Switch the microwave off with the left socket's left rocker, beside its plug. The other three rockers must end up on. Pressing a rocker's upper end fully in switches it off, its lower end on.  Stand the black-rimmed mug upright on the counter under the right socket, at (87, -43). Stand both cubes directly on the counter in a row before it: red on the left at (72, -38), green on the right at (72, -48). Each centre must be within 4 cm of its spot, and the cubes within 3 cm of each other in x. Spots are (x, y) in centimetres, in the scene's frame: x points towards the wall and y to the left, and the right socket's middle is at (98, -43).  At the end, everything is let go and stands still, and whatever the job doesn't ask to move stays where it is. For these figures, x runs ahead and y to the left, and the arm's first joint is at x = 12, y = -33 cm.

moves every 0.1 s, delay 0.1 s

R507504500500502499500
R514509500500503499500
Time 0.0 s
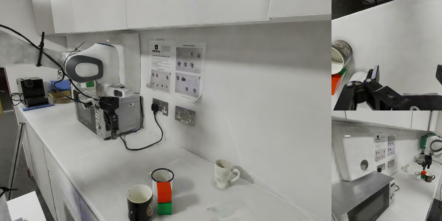C518 R448591431499600501453499589087e343515373

R535520500501508497488
R554531499501513496488
R570541497500517495480
R580547496500519495490
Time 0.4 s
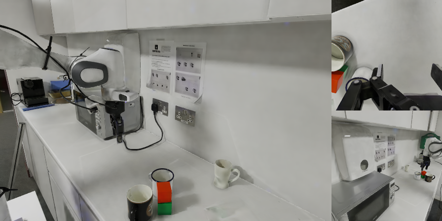C518 R456596432503600503460499592075e348515376

R586548498500519495480
R589548498499519495489
R586545499499519495481
R583543500500519495490
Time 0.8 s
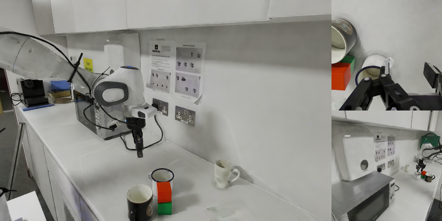C518 R478611430509600503478499597056e365515385

R567532501500515496489
R552523501500511497500
R533511502500507498500
R519502502501504498500
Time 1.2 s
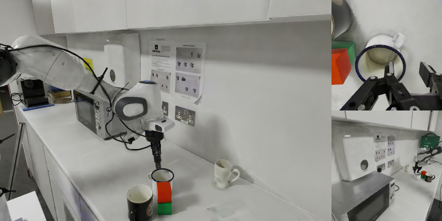C518 R496622430512599500491501600044e380519392

R511497501501503499500
R506495500
R505496499
R504497499
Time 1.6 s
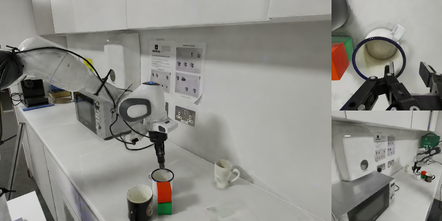C518 R499622431514599500493501600044e383520394

R503498499
hold
hold
hold
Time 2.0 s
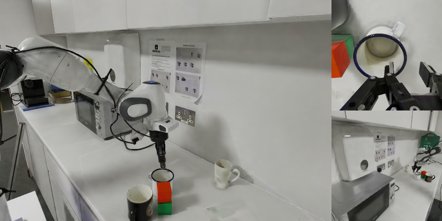C518 R500622431514599501494500600044e383521394

hold
hold
hold
R497508499
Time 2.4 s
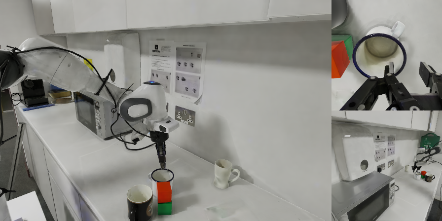C518 R500622431514599501495500600044e383521394

R496516498
R496524498
R497529498
R498528499
R499524499
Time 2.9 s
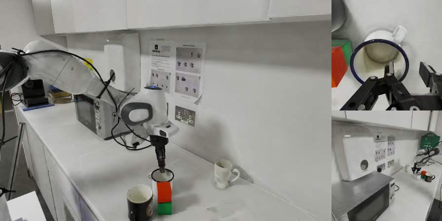C518 R499628430512599500495501600044e385522395

R499515499
R499508499
R498503499501499498460
R498501499501499497460
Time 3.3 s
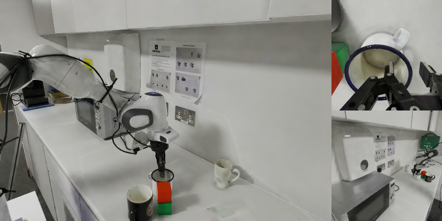C518 R500632430512599500495501600043e387523396

R497500499501499498460
R496499499500499499468
R496498499500499499477
R497496499500499500486
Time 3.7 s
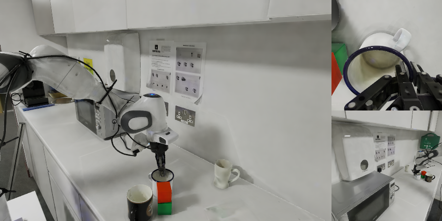C518 R500633430513599500495500600009e387523396

R498497500500499500495
R499498500500499500495
R500498500500499500495
hold
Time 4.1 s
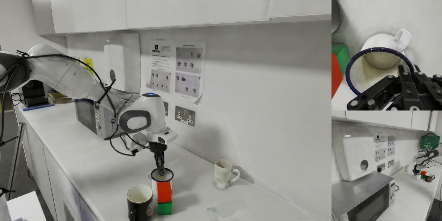C518 R499633430514599501495500600005e386522395

hold
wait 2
R500492500
R500484500
R500470500
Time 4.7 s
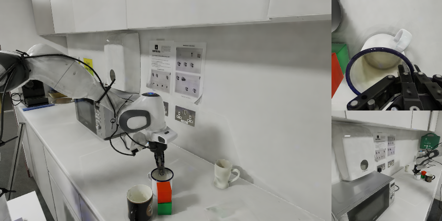C518 R499632430514599501494500600005e385522395

R500459500
R500466500
R501477500
R501491499
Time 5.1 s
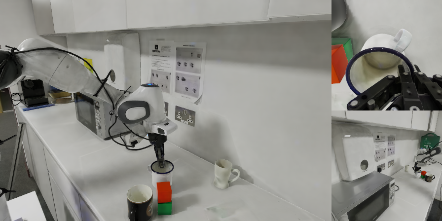C518 R499623430515599502494499600005e382520393

hold
R502502499
R502501499
R503501500
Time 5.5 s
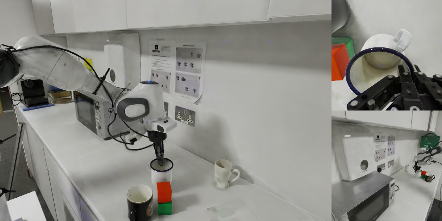C518 R498621430514599502494499600005e381520393

R504501500
R505501500
R504501500
R503501500
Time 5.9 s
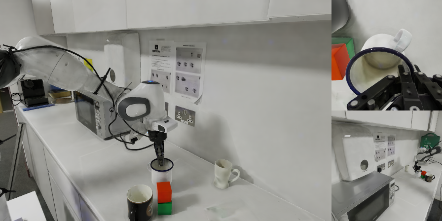C518 R499621430513599501494499600005e382520393

hold
hold
hold
hold
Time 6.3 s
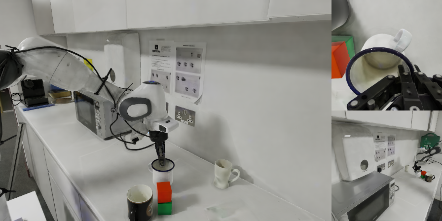C518 R499622430513599501494500600005e383521394

hold
R499499508
R500499516
R503500539
R506501559
R509503578
R512504589
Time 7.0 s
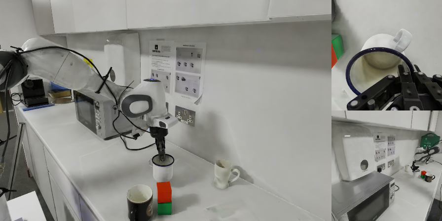C518 R499620441514599501493500600005e385522397

R515505592
R517505592
R519505591
R520505591
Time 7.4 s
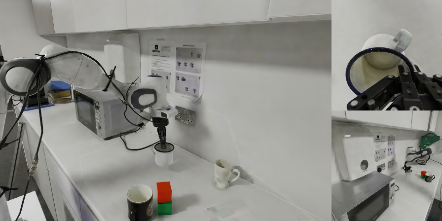C518 R501621468514599501493500600005e392528407

R520505589
R520505586
R518516567
R517527549
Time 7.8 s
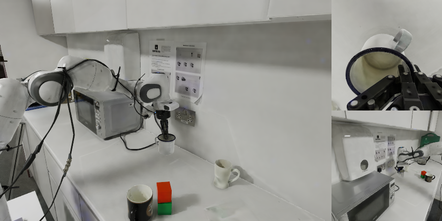C518 R503621493513599501493500600005e400540419

R514532528
R511532514
R507525507
R505517505
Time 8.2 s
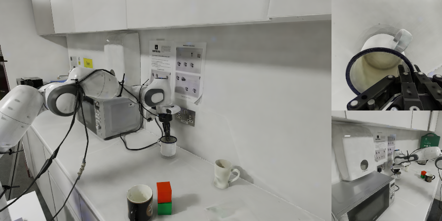C518 R506630501513599499493501600005e405550426

R505509505
R504504505
R504502505
R504502505
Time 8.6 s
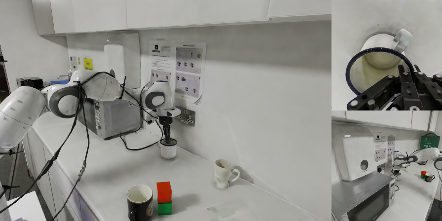C518 R506633501512599499493502600005e406552426

R504502504
R503503504
R503503503
R501503502
R500502501
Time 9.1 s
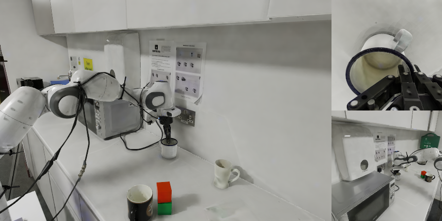C518 R507633502513599500494501600005e406552426

hold
hold
hold
R499499500500500500539
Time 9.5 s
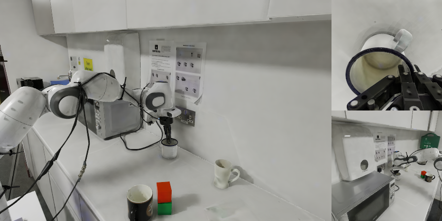C518 R508633502514599501494500600005e406552426

R498498500500500500539
R498490500500500500537
R499482499500500500528
R499460498499500500519
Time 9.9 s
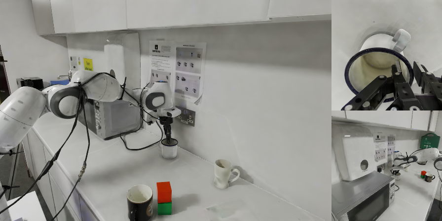C518 R508633503514599501494500600029e406552426

R497442495499500501511
R495439480498500502505
R493444465498499503500
R492466440498498504507
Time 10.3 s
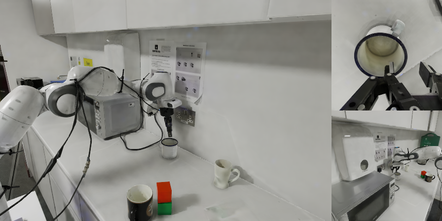C518 R509619502515599502495499600045e405549424

R489485421498497505500
R484500407498496506508
R480505402499496506505
R477506402500496506508
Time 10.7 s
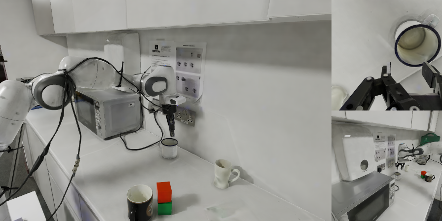C518 R511612481513599499494501600054e402540415

R474505404501496506505
R473504406502496506509
R474504407503496506505
R475504408503496505508
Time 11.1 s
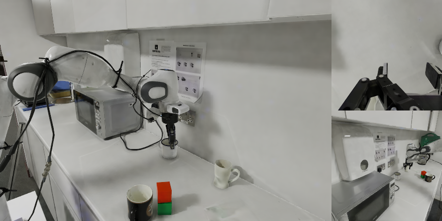C518 R509614453508600497492503600064e396530404

R477504409503497505500
R478504411503497504509
R480503413504497504505
R481503418504497504508
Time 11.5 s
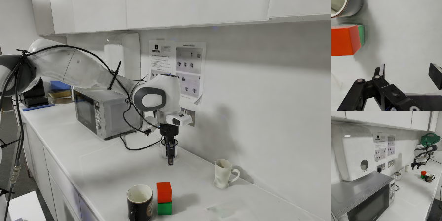C518 R506615424504600496490504599072e390524395

R483502423504497504500
R485502442504497503505
R487501460504497502500
R489500482504498501500
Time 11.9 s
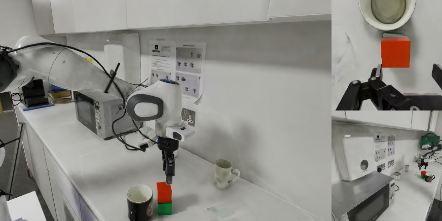C518 R504617400501600496488504599079e387522389

R491499495504498501500
R492498502504498500500
R493498503504499500500
R493498503504499500500
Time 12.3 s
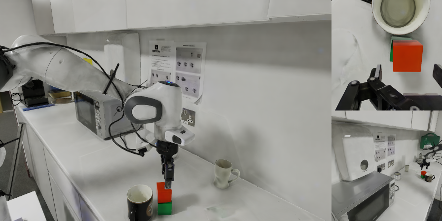C518 R503617397500600496487504599080e387521388

R493497503504499500500
R495497501503499500500
R496498500
R498499500
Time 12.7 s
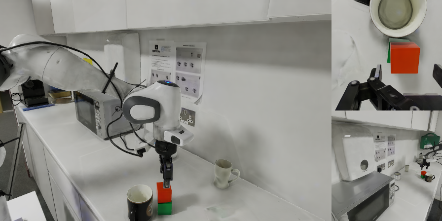C518 R501616397500600499487501599080e386521387

hold
hold
hold
hold
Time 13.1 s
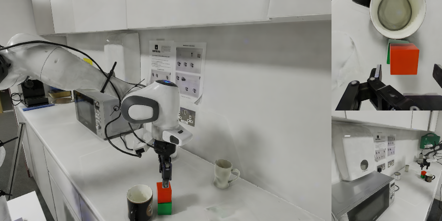C518 R501616397500600500486500599080e385520387

R502501499
R502501499
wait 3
R502506500
R502511500
R502522499
R501530499
R501530500
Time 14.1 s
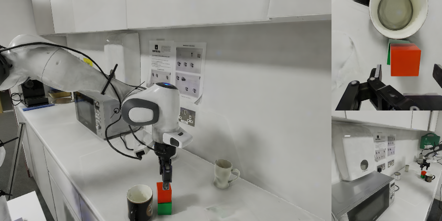C518 R501619397500600500486500599080e386521388

R500526500
R500520500
R500515500
R500509501501500500460
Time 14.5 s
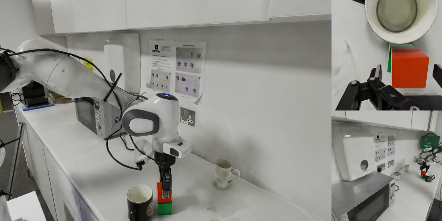C518 R501627397500600499487501599080e388522388

R500504501501500500460
R501502500500500500460
R501501500500500500460
R501501500500500500460
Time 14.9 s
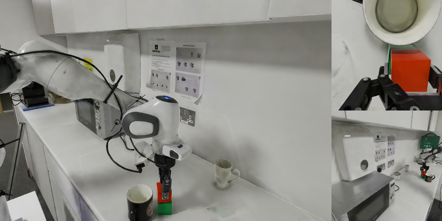C518 R501628397500600500487500599055e388522389

R500501500500500500460
R500501500500500500460
R500501500500500500460
hold
